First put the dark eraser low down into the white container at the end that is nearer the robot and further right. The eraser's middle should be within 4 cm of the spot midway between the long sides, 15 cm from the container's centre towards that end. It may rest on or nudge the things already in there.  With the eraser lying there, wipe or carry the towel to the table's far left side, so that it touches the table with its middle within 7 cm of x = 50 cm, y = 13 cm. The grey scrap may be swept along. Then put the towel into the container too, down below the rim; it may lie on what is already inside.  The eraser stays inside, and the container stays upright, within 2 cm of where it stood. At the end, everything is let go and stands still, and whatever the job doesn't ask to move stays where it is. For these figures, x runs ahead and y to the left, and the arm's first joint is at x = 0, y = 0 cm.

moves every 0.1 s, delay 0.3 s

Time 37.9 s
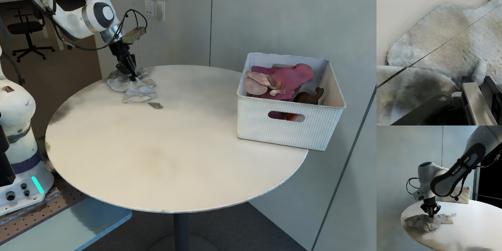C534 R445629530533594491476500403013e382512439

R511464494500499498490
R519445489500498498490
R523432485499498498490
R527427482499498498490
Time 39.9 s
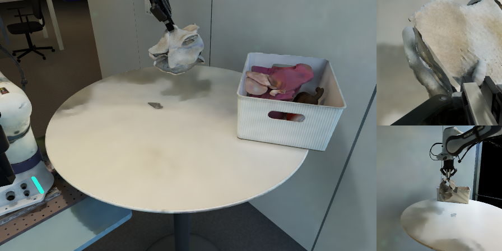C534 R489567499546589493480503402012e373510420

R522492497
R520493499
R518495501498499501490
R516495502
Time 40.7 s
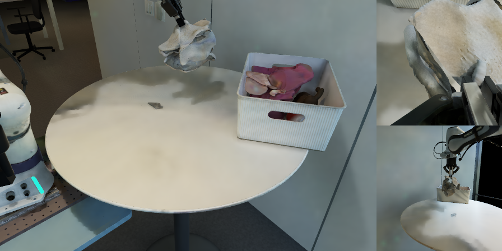C534 R498563493547588492481502402012e376510421

R511498505
R509499506
R507499507
R507499507
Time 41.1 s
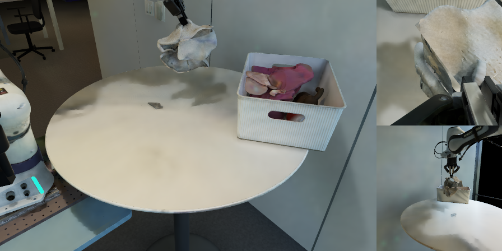C534 R500562492547588492481502402012e376510421

R507500506
R505500504
R503500502
hold
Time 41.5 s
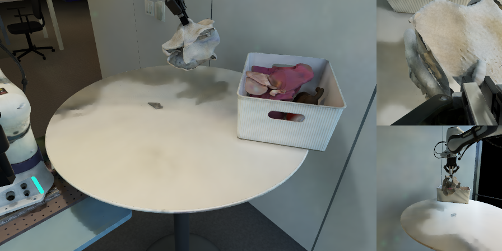C534 R501561493546588492481501402012e377510422

R499499499
R498499499
R498499499
R498500499
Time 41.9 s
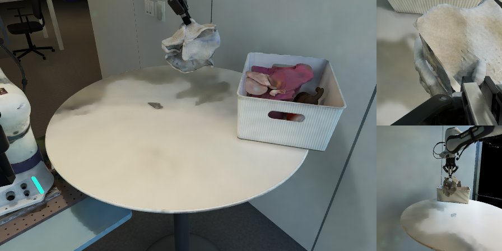C534 R502562494546589491481500402012e379510424

R498500499
R498500499
R498500499
R498500499
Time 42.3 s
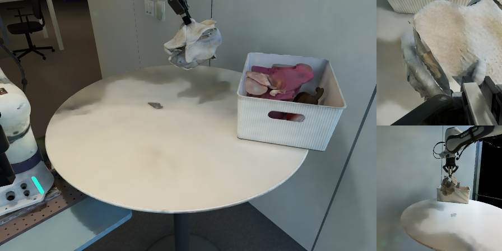C534 R503562494546589491481500402012e379510424

R498500499
R497500499
R498500499
R498500499
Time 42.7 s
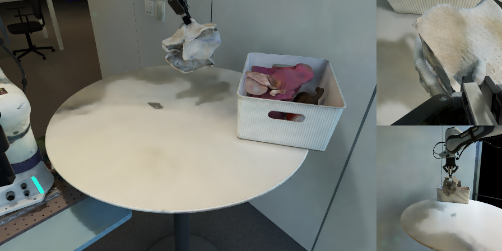C534 R503561494546589491481500402012e379510424

R498501499
R498502499
R498502499
R499501500
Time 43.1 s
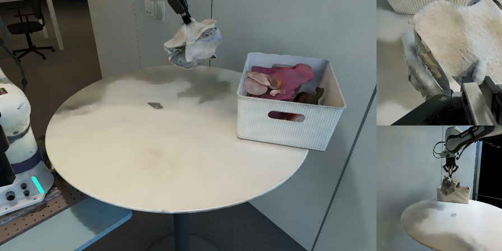C534 R502561494546588492481500402012e379510424

hold
hold
hold
hold
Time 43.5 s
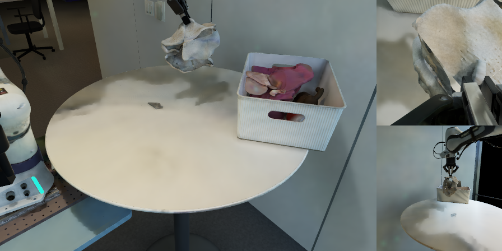C534 R502561494546589491481500402012e379510424

hold
hold
hold
hold
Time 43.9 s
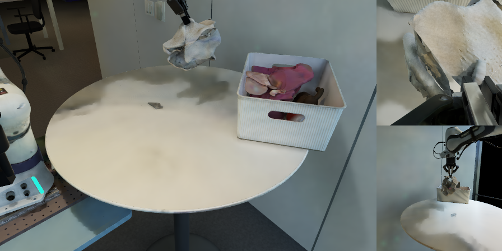C534 R502561494546589491481500402012e379510424

hold
hold
hold
hold
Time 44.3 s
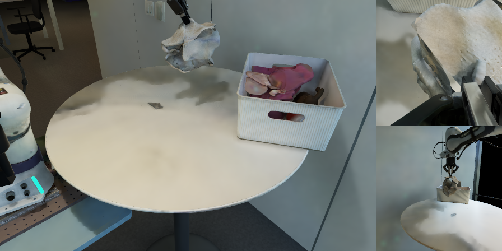C534 R502561494546589491481500402012e379510424

hold
hold
hold
hold
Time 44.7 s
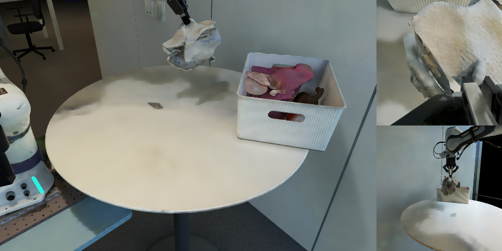C534 R502561494546589491481500402012e379510424

hold
hold
hold
hold
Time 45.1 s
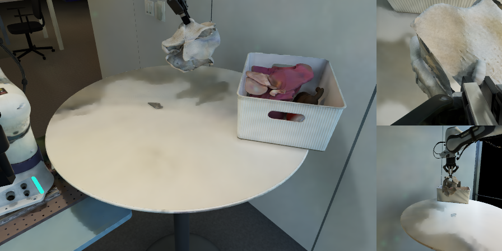C534 R502561494546589491481500402012e379510424

hold
hold
hold
hold
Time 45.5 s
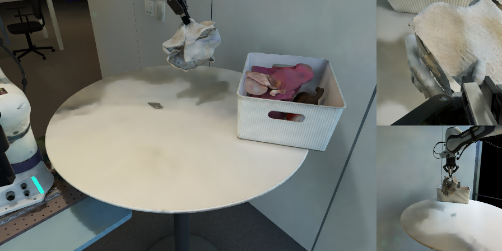C534 R502561494546589491481500402012e379510424

hold
hold
hold
hold
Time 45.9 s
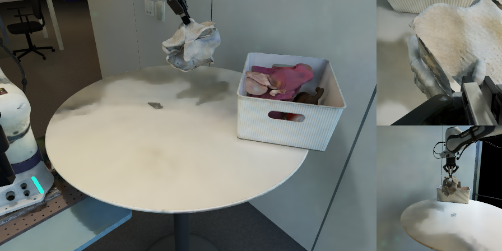C534 R502561494546589491481500402012e379510424

hold
hold
hold
hold
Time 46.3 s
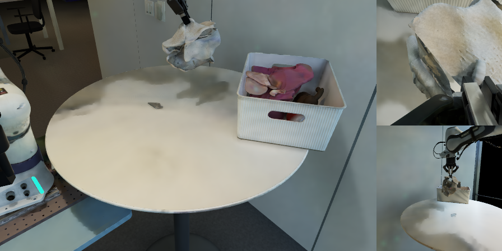C534 R502561494546589491481500402012e379510424

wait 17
R514488489
R528476478
R542465467
R551460462
R550465465
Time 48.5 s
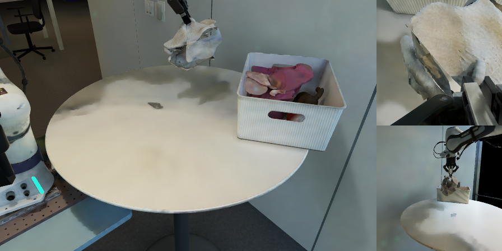C534 R503560493546588492481501402011e379510424

R546472471
R542478477498499502490
R530487487498499503490
R531489487497499502490
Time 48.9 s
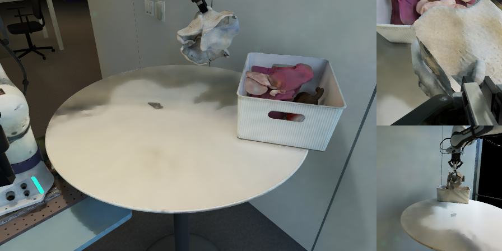C534 R518548480548587493480503402011e384511426

R533490485497499501490
R539489480497499500490
R531491483
R535493483498499499490
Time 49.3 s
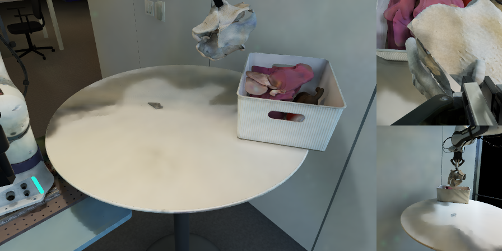C534 R528544475549587492481502402011e390512429

R538494484498499498490
R544494483498499496490
R537495487498499497490
R539496486498499496490
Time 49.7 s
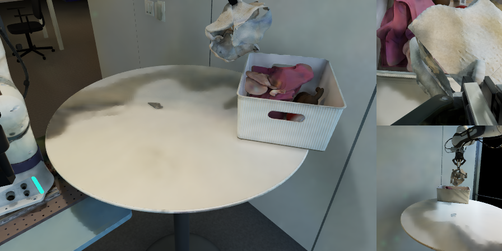C534 R537542469550586491480501402011e395514432

R541496486498499496490
R546496483499498495490
R538497486499499496490
R540498486498499496490
